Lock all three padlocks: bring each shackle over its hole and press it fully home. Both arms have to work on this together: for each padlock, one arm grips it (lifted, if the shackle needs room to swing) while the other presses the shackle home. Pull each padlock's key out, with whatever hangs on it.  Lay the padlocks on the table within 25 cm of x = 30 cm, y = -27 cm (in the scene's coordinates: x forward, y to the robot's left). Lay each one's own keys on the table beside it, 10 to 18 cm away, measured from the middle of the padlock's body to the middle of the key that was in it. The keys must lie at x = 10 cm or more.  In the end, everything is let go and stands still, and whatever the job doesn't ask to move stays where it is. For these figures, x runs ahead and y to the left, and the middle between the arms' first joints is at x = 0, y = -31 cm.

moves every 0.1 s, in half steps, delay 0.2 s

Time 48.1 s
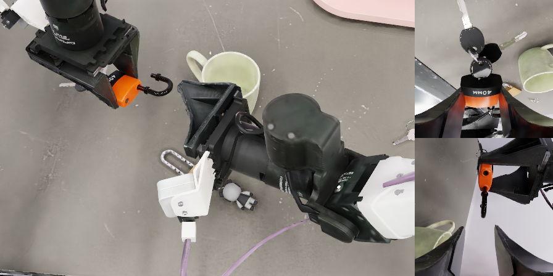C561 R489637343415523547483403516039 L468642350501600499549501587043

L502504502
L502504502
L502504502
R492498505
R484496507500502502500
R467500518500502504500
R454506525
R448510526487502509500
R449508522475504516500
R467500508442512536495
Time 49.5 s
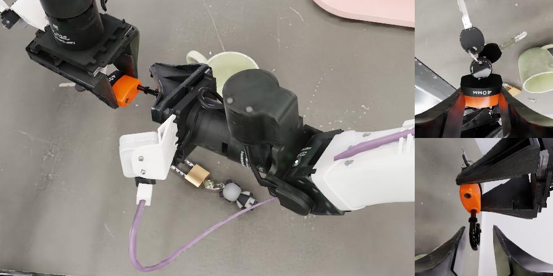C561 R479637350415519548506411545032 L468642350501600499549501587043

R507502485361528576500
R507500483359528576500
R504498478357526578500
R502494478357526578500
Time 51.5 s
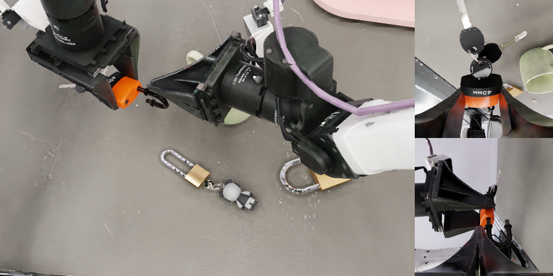C561 R481635350416519551519598495000 L468643350501600499549501587043

R499512488 L496500494
R500508494 L498498496
R500508498 L498498496
R492508505 L498498498
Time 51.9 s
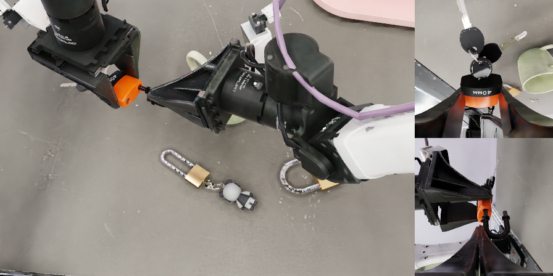C561 R481637347415520548520598494000 L468643350501600499549501587043

R485510509 L500498498
R481510511
R481510513
R487508513 L504496498
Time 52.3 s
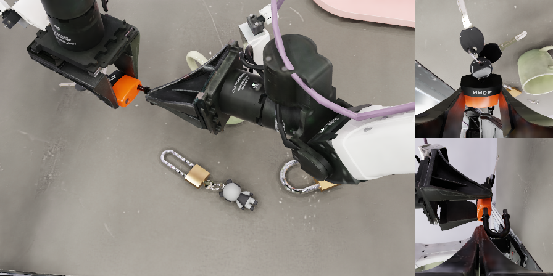C561 R480637347414520548519598495000 L468643350499600500549501587043

R493508513 L504496498
R497508512 L504496498
R497508512 L504496498
R497508510 L504496498
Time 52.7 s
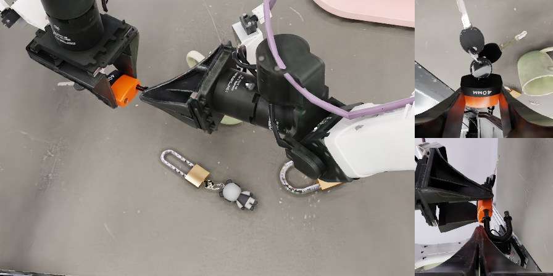C561 R479637348414519547519598495000 L467643350499600500549501587043

R500508506 L504496498
R502508504 L504496498
R502508504 L502496498
R502508504 L504496498
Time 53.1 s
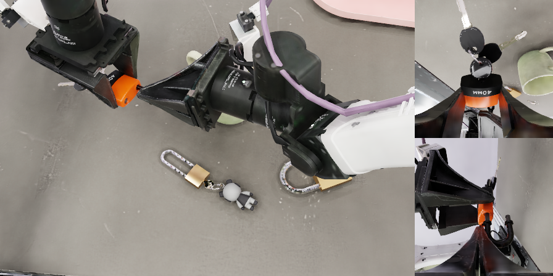C561 R478637348414519547519598495000 L468643350499600500549501587043

R502508502 L504496498
R504506502 L504496498
R504506502 L502496498
R504506502 L504498498
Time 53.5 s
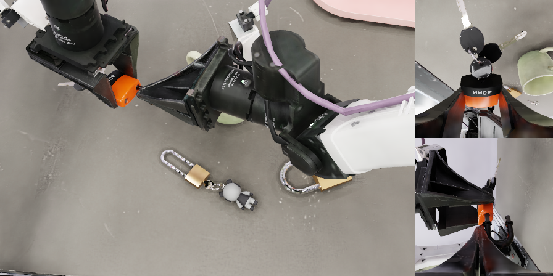C561 R478637349414520547520598495000 L468643350499600499549501587043

R504506502 L504498498
R504506502 L504498498
R504506502 L502498498
R516502495 L502498498
R527498488 L502498498
R546492477502500496500 L502498498
R562486466508498493500
R556492468536490477500 L492500507504500506490
R542494475566482463500 L491500511507500508490
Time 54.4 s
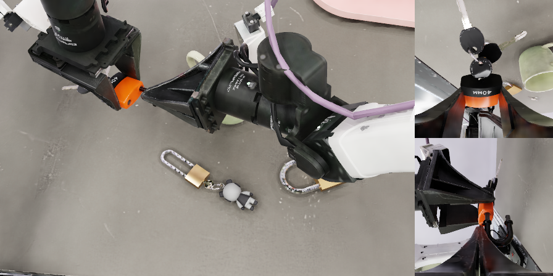C561 R483636346416522549523597497000 L469643349503600496549502587043

R523494482598470447514 L491502511505500508490
R513488487622464437508 L491504509505500508490
R509474491638460434514 L490506505502500506490
R506460496648456435505 L492508503502500506490
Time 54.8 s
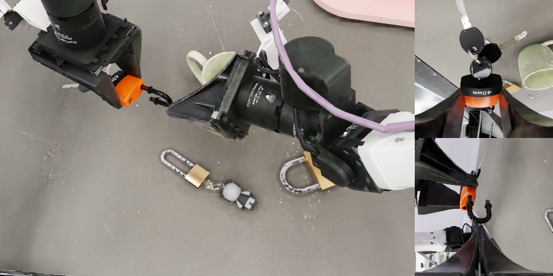C561 R488641344418529548546585527011 L469642350503600498549501587043

R500452494648454437515 L494506502
R498450500644456442511 L496506500
R496450502615466458517 L498506500
R496452504588474474511 L498506500
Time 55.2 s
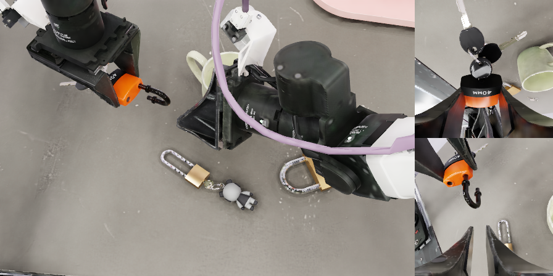C561 R490643342418531548556532576023 L468642350501600499549501587043

R496454504555484490513 L500504498
R492452501536488503507 L500504498
R488448497523490512505 L502504498
R486446495517492517500 L500504500
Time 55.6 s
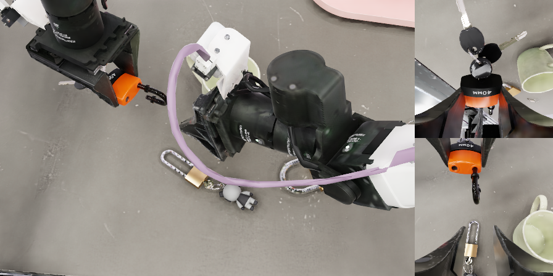C561 R492643343419531549551496586039 L468642350500600499549501587043

R483446493513492519500
R483444493511492519500
R483446493511492519500
R484452497509494519500
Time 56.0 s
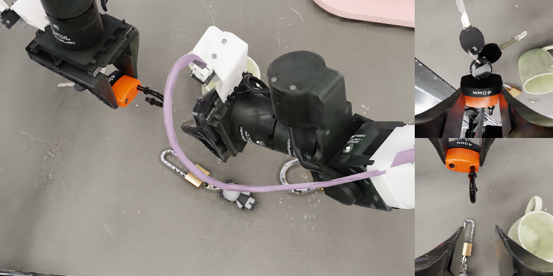C561 R492643343419531549550493586040 L468643350500600498549501587043

R486464499507494516500
R488480499503496510500
R492488501500498506500
R496496500
